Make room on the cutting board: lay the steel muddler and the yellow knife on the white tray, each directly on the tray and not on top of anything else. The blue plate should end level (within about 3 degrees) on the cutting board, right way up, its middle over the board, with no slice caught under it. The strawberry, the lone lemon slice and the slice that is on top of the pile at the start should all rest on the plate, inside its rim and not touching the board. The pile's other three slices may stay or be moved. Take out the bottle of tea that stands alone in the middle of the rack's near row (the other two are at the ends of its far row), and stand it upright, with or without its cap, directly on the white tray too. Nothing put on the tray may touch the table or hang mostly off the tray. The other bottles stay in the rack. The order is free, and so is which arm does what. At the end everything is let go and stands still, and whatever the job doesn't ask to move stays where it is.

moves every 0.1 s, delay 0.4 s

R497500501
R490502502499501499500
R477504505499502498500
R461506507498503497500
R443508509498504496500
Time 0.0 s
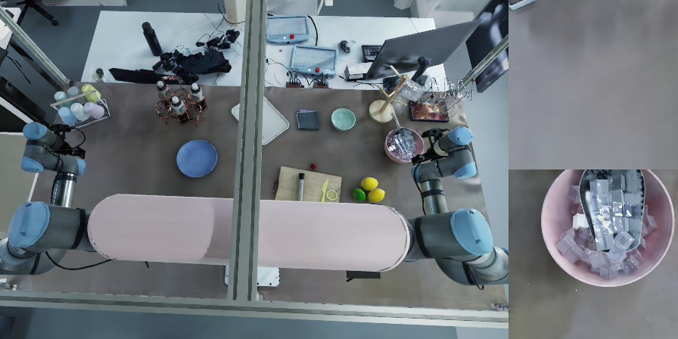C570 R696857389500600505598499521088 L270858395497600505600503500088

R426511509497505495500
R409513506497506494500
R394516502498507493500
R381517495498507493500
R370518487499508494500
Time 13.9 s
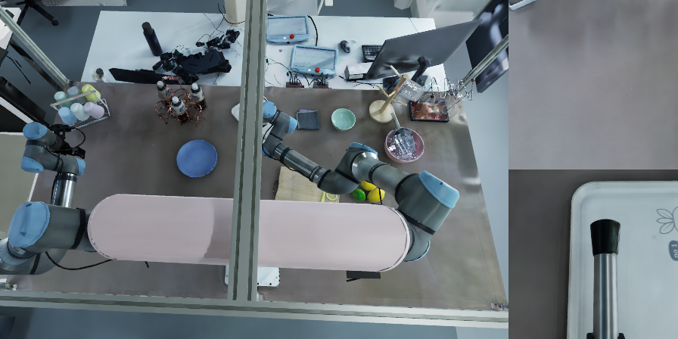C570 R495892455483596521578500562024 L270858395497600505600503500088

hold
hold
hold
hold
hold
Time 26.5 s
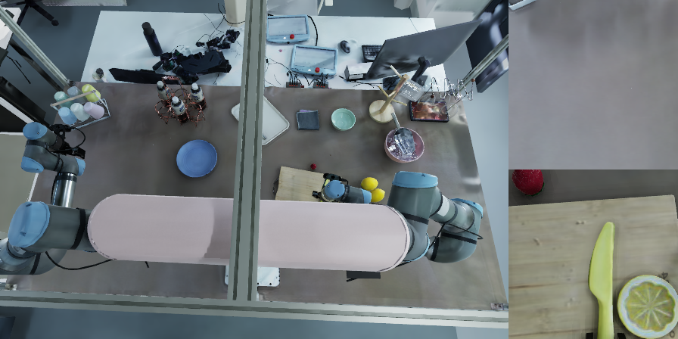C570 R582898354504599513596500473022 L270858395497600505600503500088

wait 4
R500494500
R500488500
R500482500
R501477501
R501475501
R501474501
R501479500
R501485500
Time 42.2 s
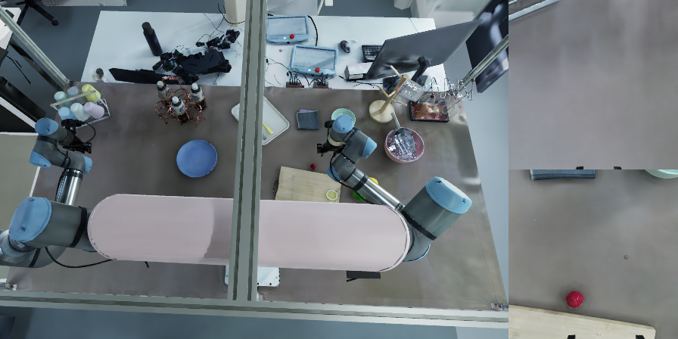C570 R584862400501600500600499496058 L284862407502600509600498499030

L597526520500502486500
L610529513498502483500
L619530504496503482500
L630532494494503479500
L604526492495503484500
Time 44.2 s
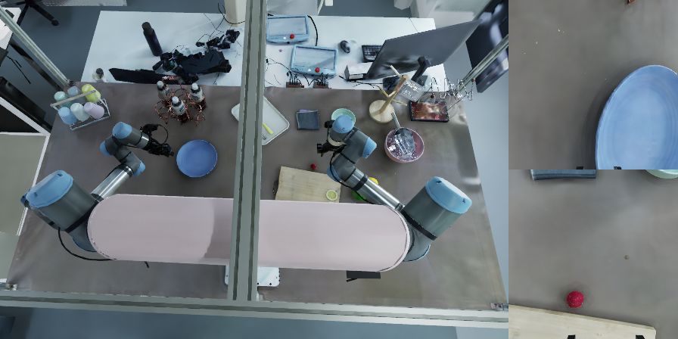C570 R584862400500600500600500496058 L380887411550587498587450497030

L502506501
L503511501
L505517501
L505521502
L505520501
L507521501
L508521501
L510521501
L511522501
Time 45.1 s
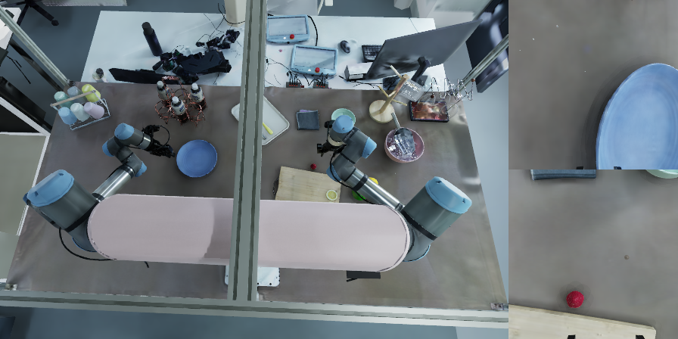C570 R584862400500600500600499496058 L381890411550587498587450497030

L510519501
L508515500
L506512500
L503508500
L501505500
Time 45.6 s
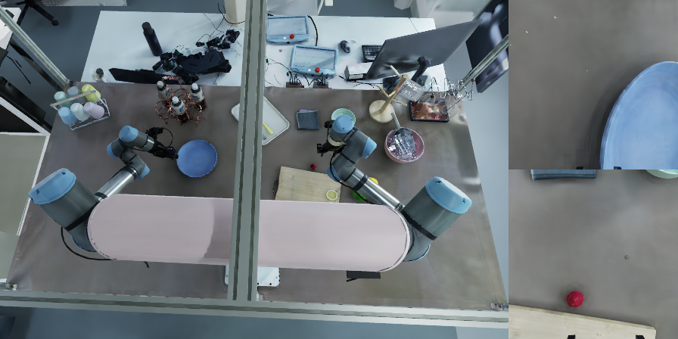C570 R584862400500600500600499496058 L384896411550587498587450497030

L500503501500500500470
L500502501500500500470
L500501501500500500470
hold
L500500500500500500485
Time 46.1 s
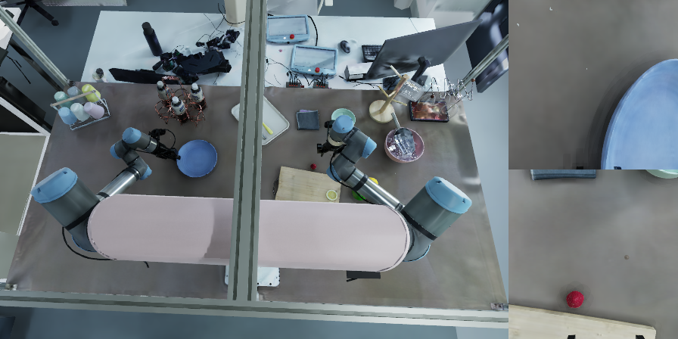C570 R584862400500600500600499496058 L386899411550587498587450497030

L499500500500500500495
L499500500500500500495
L499500500500500500495
hold
hold
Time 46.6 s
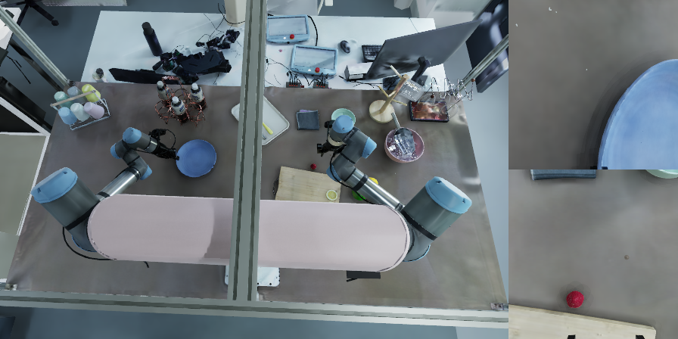C570 R584862400500600500600499496058 L386899411550586498586450496005

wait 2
L499494500
L499488500500500499495
L499482500
L499477500500500497495
L499475500500500497495
L499474500500500497496
L500473500500500496496
L500473500500500496496
L500477500500500497496
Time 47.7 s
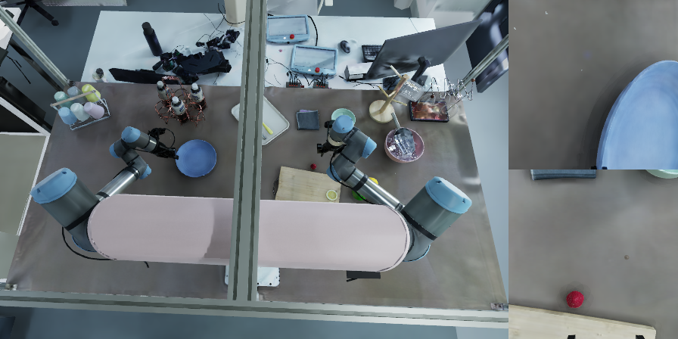C570 R584862400500600500600499496058 L386897411551586498586449496004

L500477500
L500477500500500497496
L499475500
L499474500500500497496
L500473500501500497496
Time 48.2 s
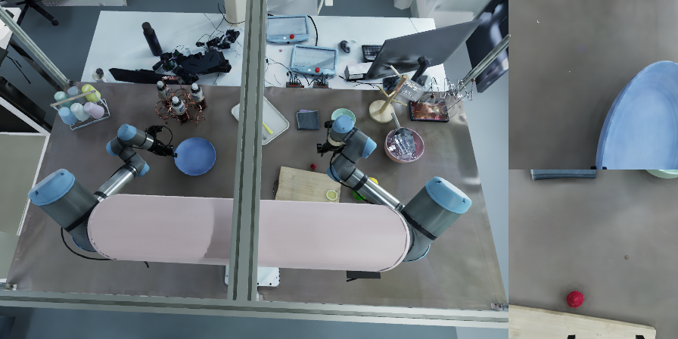C570 R584862400500600500600499496058 L386889411554584497584446497004

L500478500
L500484500
L500490500
L499494500
L499496500
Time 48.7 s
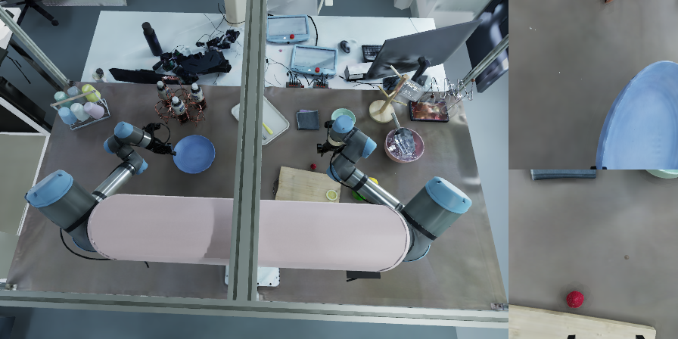C570 R584862400500600500600499496058 L386883411556583497583444497004

L499497500
hold
hold
hold
hold
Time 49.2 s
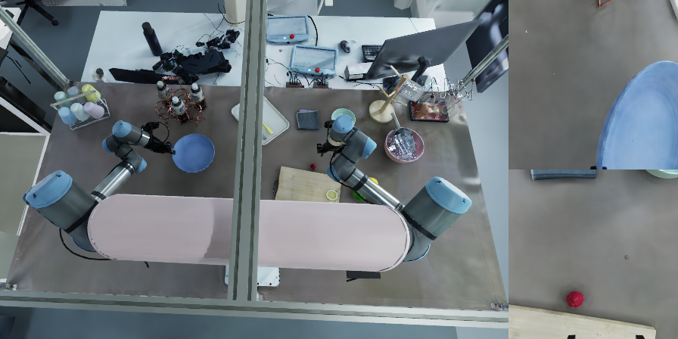C570 R584862400500600500600499496058 L386880411557582498582443497004

hold
L516504503
L559511509
L625521512500500501496
L618519510
L677523499500501502496
L641517495
L607512493
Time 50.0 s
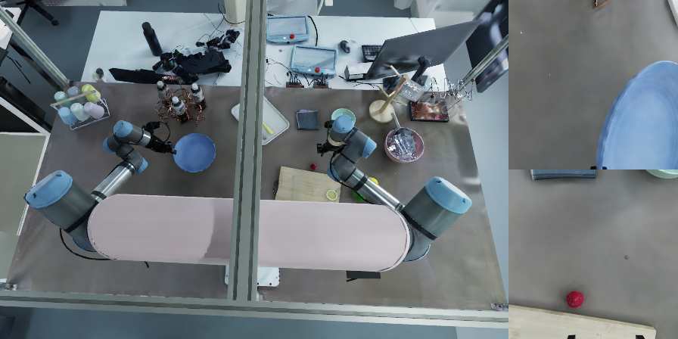C570 R584862400500600500600499496058 L390880412557582498582443496004

L653511474
L621508476
L599506479
L648501454
L618500460
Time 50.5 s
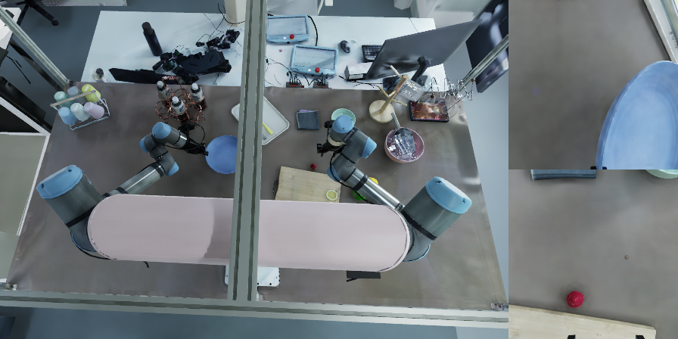C570 R584862400500600500600499496058 L432886411556583498583444496004

L596499466
L635491440500500499496
L606492450
L643481423500499498496
L611483437
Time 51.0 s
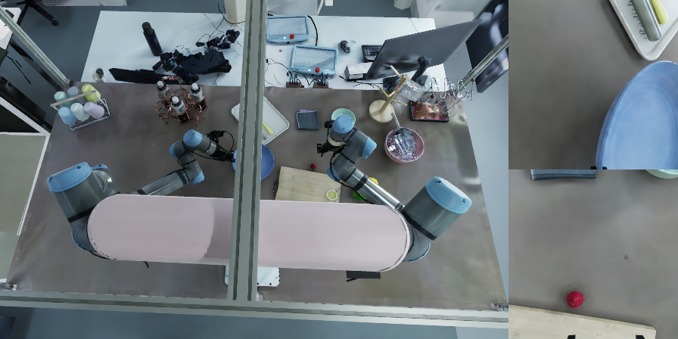C570 R584862400500600500600499496058 L468888401555583498583445496004

L619476425
L586481443
L573481448
L548486465
L531491477
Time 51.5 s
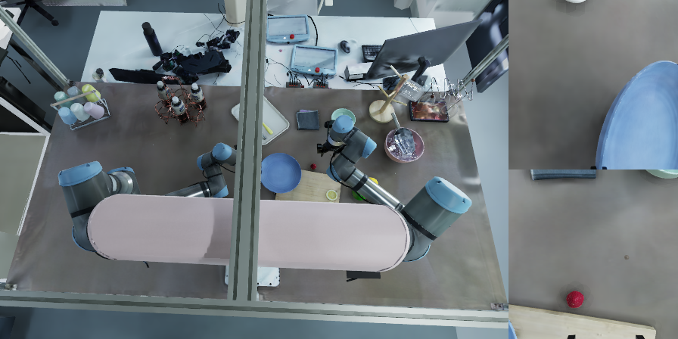C570 R584862400500600500600499496058 L503885383556583498583444496004

L518494486
L510497492
L506498495
L504499497
L503499498
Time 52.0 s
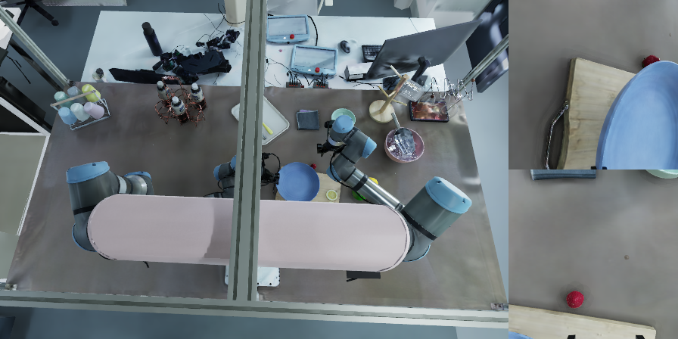C570 R584862400500600500600499496058 L522880369557582498582443497004

hold
hold
hold
hold
hold
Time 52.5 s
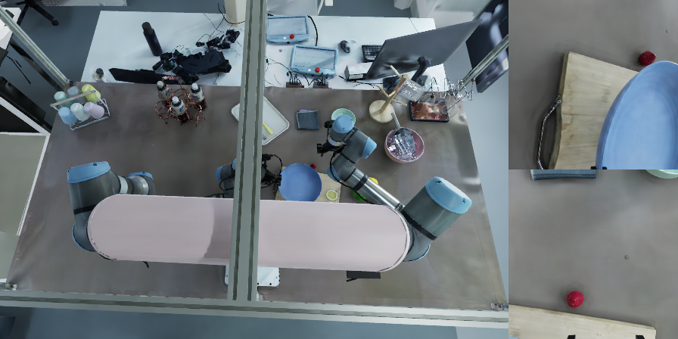C570 R584862400500600500600499496058 L524879367557582498582443497004

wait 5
L499506501
L499512501
L499518501
L499522500
L500525500
L500526498
L501525499
L501525499
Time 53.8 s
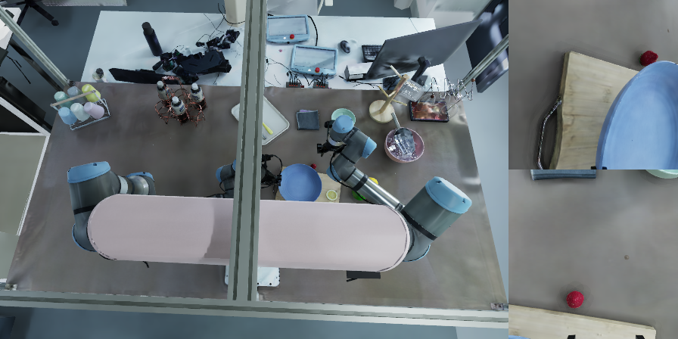C570 R584862400500600500600499496058 L524881367557582498582443496004

L502520499
L502515499
L502509498
L502507498
L501507498499500501496
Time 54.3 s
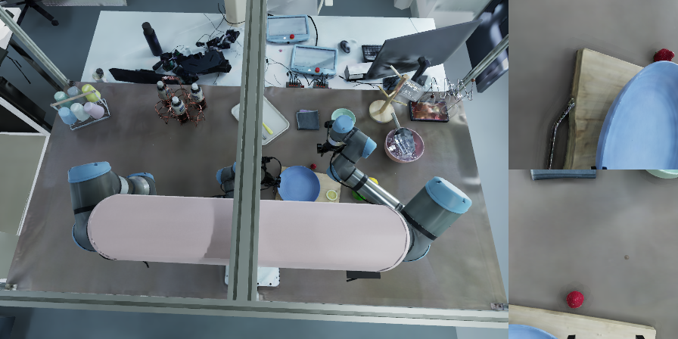C570 R584862400500600500600499496058 L523889368557582498582443497004

L501509498499500502496
L501510499500500503496
L501508498500500503524
L501506498500500502524
L501504499500500502524
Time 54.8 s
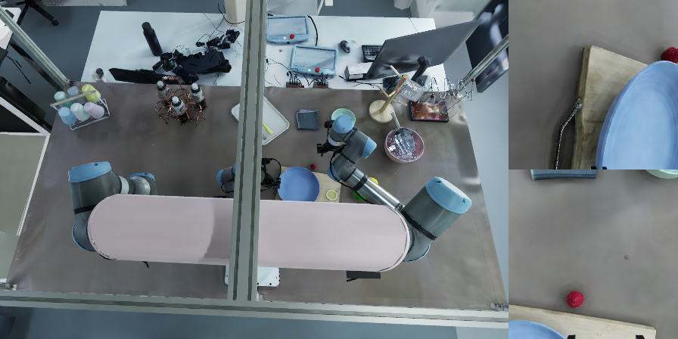C570 R584862400500600500600499496058 L523892368557582498582443497004

L501503499500500501524
L501501499500500501512
L501501499
hold
hold
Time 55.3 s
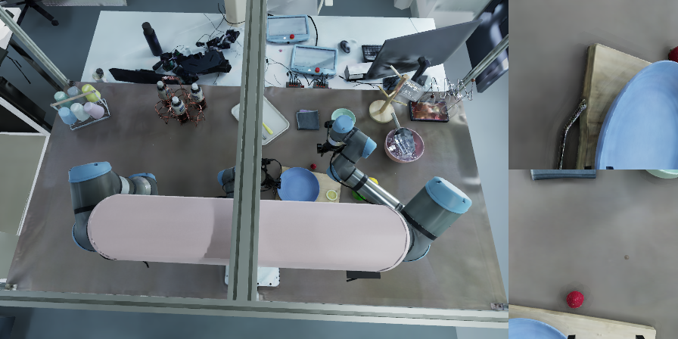C570 R584862400500600500600499496058 L523894368555584498584445497022

hold
hold
hold
hold
L498494500
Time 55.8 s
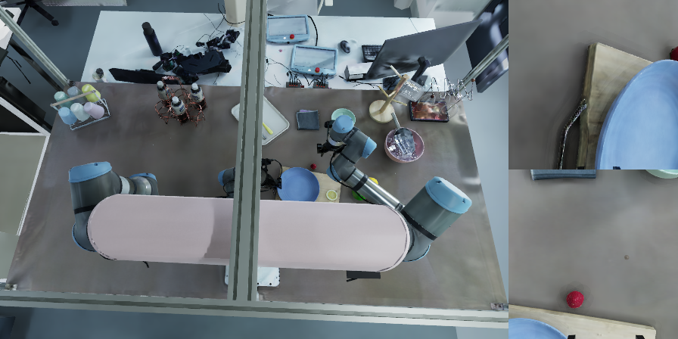C570 R584862400500600500600499496058 L524894367554584498584446497028

L496488500
L494483500
L491480500
L490478502
L489477502
L489477502
L489476502
L491482502
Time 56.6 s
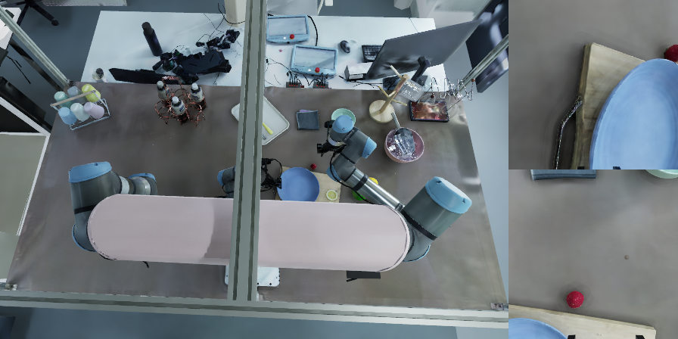C570 R584862400500600500600499496058 L523891367554584498584446497028

L494488502
L495493501
L497496501
L497498501
L498499502
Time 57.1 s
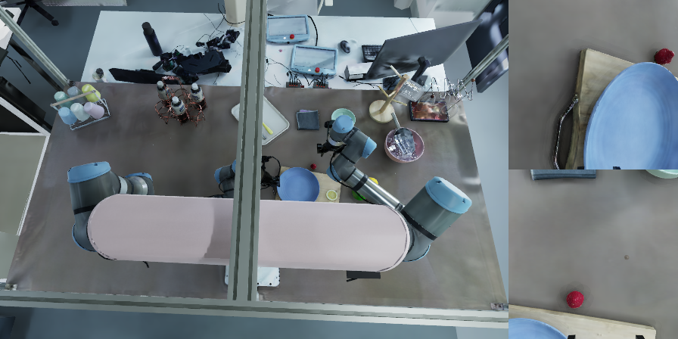C570 R584862400500600500600499496058 L521884367554584498584446497028

L498500502
L498500501
hold
hold
hold
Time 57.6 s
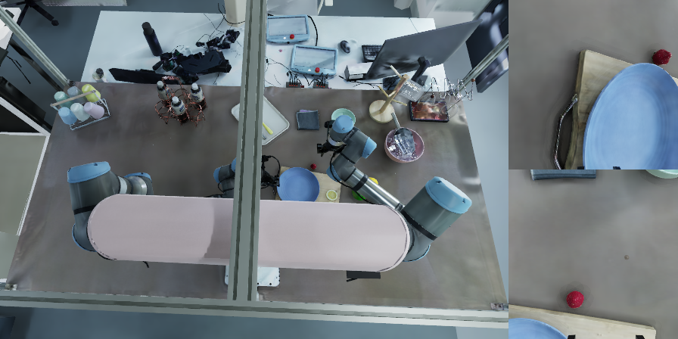C570 R584862400500600500600499496058 L520883367554584498584446497028

hold
L489502514503499500500
L455506553512497503500
L403506606525493507500
L408505599524493507500
L425502579519495506500
L384494607528492510500
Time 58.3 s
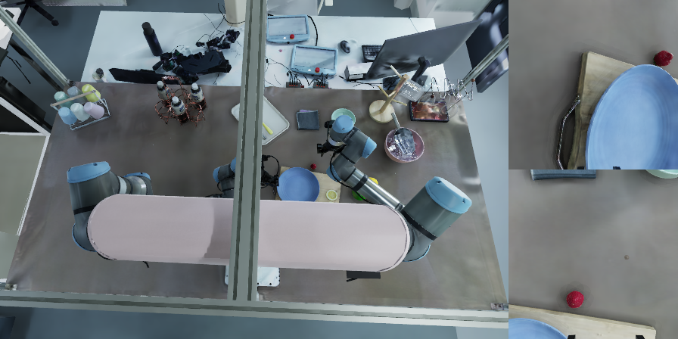C570 R584862400500600500600499496058 L519883368554584499584446497028

L407493584522494508500
L424493568518495507500
L372480599527492513500
L395482578522493511500
L413484563518494509500
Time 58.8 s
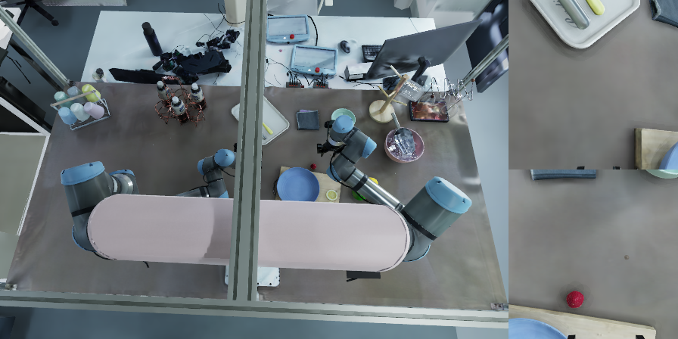C570 R584862400500600500600499496058 L494885396548585521588453490028

L361465586527491515500
L387470567522493512500
L408474553518494510500
L362455566524491516500
L390463550519493513500
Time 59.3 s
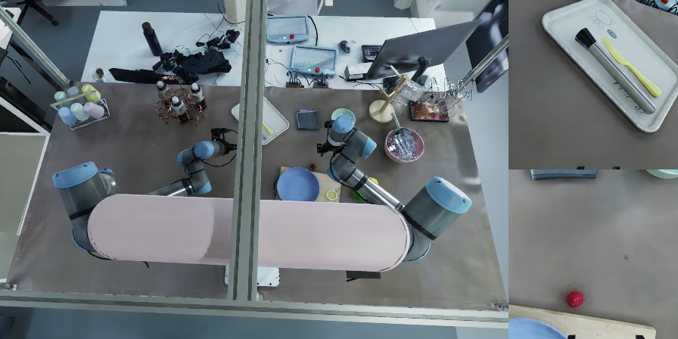C570 R584862400500600500600499496058 L464881422538581544592464487028

L412469539515494511500
L379453544520491516500
L406462532515493512500
L380450535519491516500
L408460525514493512500
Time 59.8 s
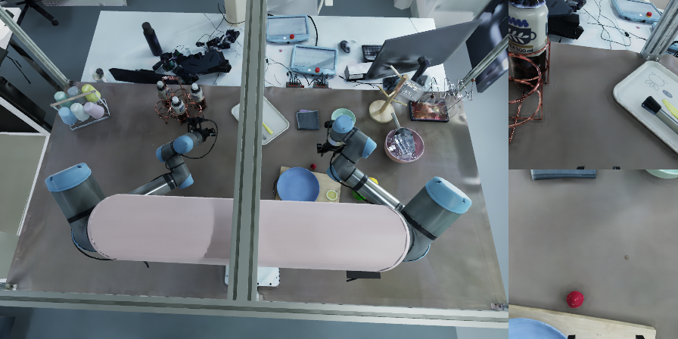C570 R584862400500600500600499496058 L430871443524573564597479488028

L417463520513494511500
L445474512509496508500
L465483507506497505500
L481490504503498503500
L491495502
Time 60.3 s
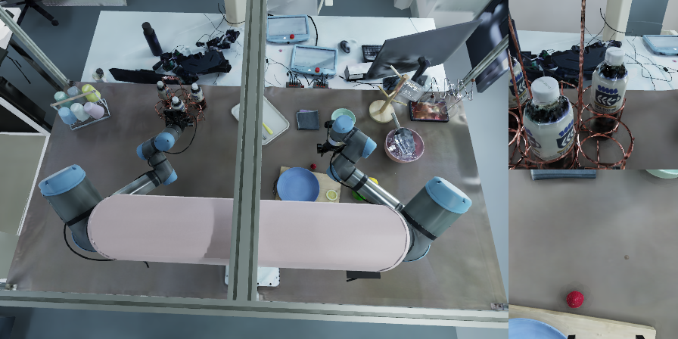C570 R584862400500600500600499496058 L399859455509562578600494493028

L496497501
L498499501
hold
hold
hold
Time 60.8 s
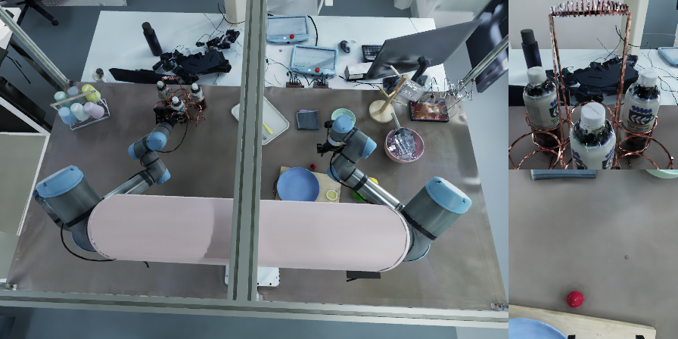C570 R584862400500600500600499496058 L388854457503558582600500496028

hold
L501503505500501500540
L500507510500501500540
L500509515500501500540
L499511518500502500540
L499512520500502499540
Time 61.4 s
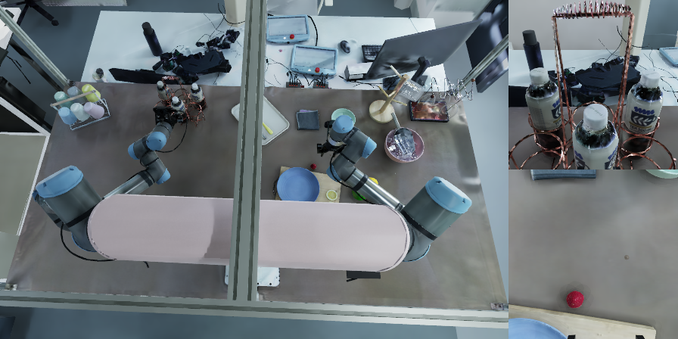C570 R584862400500600500600499496058 L388853457503557582600500496028

L499513521500502499530
L498513521500502499520
L499511517500501500520
L499511517500501500508
L500512517
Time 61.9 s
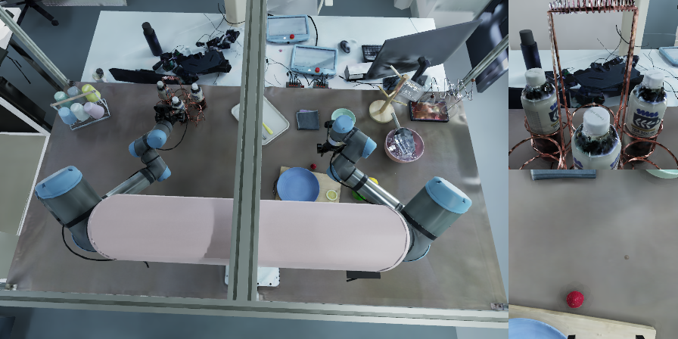C570 R584862400500600500600499496058 L388856462504557582600500495068

L501513518
L501513519
L501514520
L501514520
L501514521
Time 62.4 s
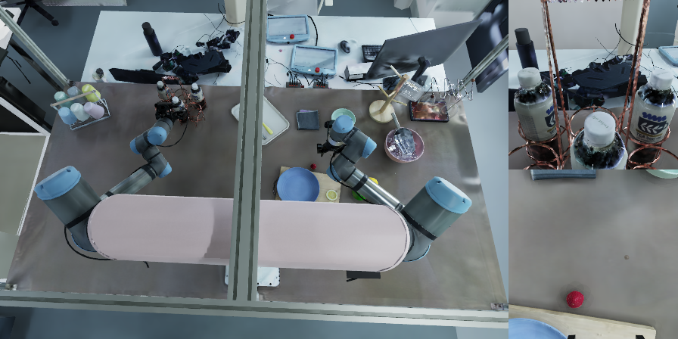C570 R584862400500600500600499496058 L387859467505557582600500494087

L501515521
L501511516
L501509513
L501507509
L501504506
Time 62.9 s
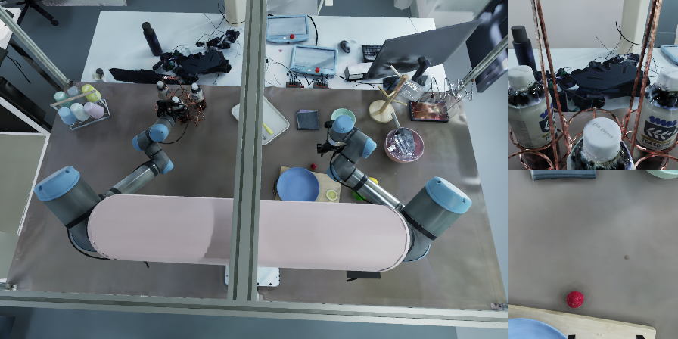C570 R584862400500600500600499496058 L388863473505557582600500494087

L501503504
L501502502500500500460
L501501501500500500460
L501501501500500500460
hold
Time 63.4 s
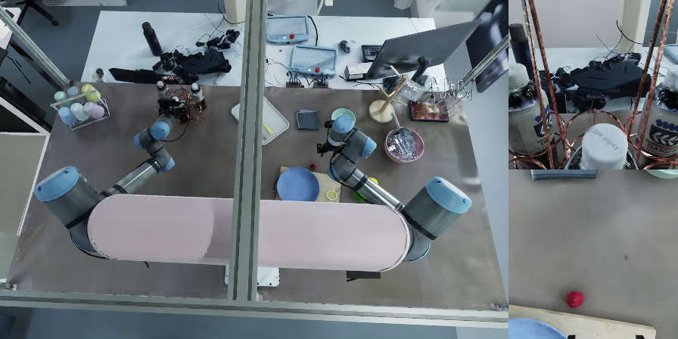C570 R584862400500600500600499496058 L388866477505557582600500494087

L501500500500500500460
L500501500500500500460
L500500499500500500460
L500500499500500500460
hold
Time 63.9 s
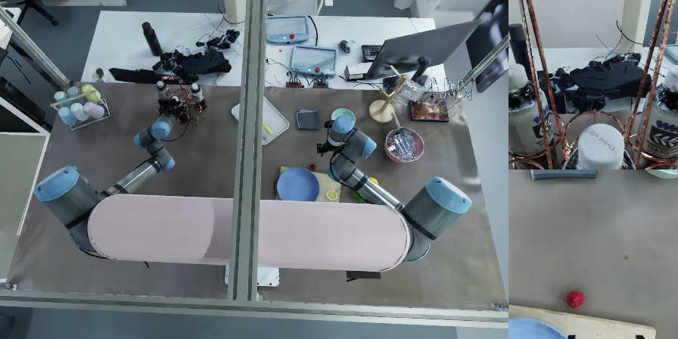C570 R584862400500600500600499496058 L388866477505557582600500494062

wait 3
L500494500
L500488500
L500483500
L500477501
L500474501
L500473501
L500473501
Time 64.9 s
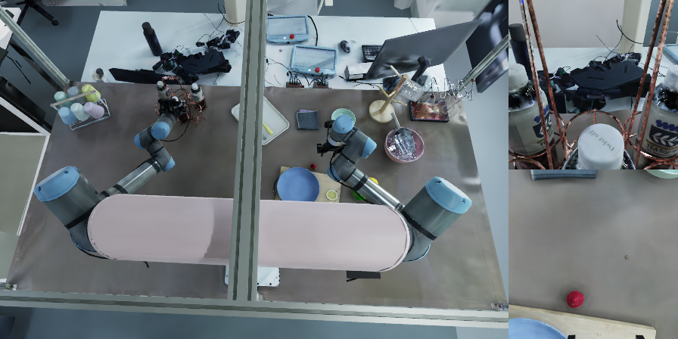C570 R584862400500600500600499496058 L388866477505557582600500494062

L500473501
L499477501
L499477501
L499476501
L499475501
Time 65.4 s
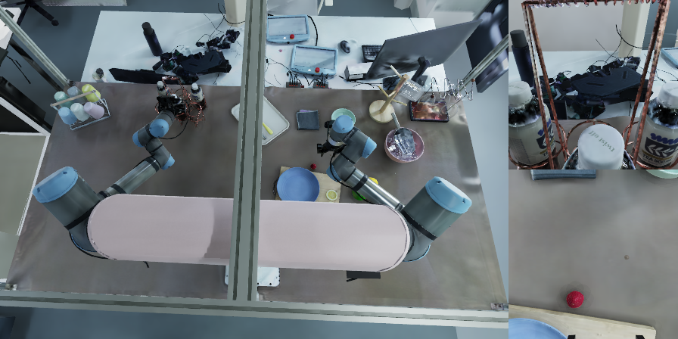C570 R584862400500600500600499496058 L388859477505557582600500494062

L499474501
L499473501
L499473501
L499472501
L499472501
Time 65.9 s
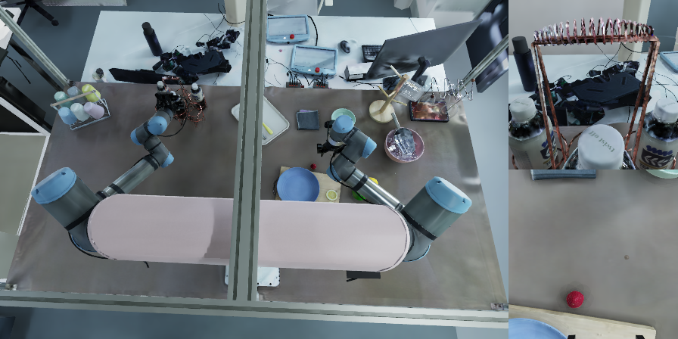C570 R584862400500600500600499496058 L388853477505557582600500494062

L499477501
L499477501
L499477501
L499475501
L500474501
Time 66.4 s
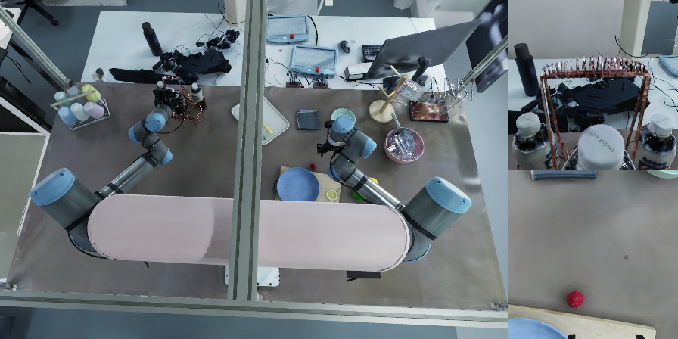C570 R584862400500600500600499496058 L388845476505557582600500494062

L500473501
L499473501
L499475501
L499481501
L499487501
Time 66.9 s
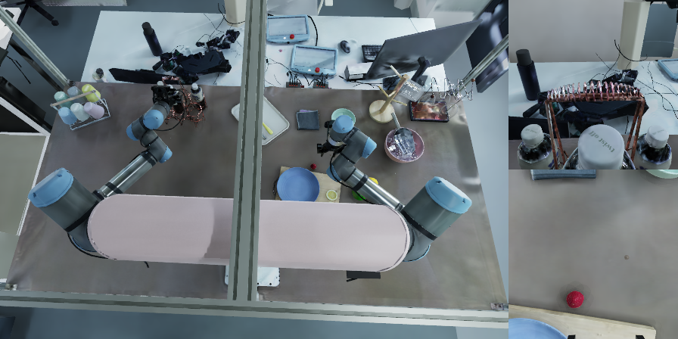C570 R584862400500600500600499496058 L388839476505557582600500494062

L500491501
L500494501
L500496501
L500498501
hold
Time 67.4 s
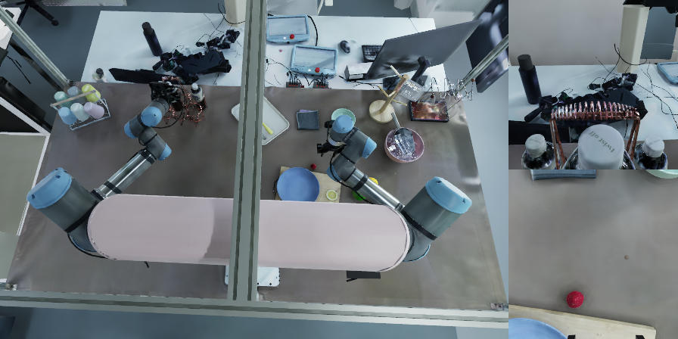C570 R584862400500600500600499496058 L388833476505557582600500494062

hold
hold
hold
hold
hold
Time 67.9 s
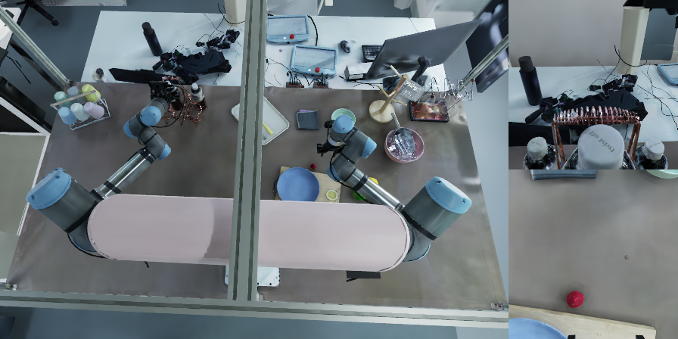C570 R584862400500600500600499496058 L388832476505557582600500494062

hold
L528502489500503500490
L587502462500510500490
L640500431500516500490
L628498436500515500490
L597498449500511500490
L580496452500509500490
L552497467500506500490
L536497476500504500490
